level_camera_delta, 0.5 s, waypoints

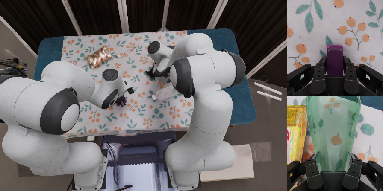R 169 1048 596, 38 91 16, 40 0 -91, 56. L -144 1029 363, 1 100 -1, 48 -2 -88, 30. Camera 1077, 0 93 36, 100 1 0

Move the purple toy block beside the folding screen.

R500500500500500500460 L493471590502535501470
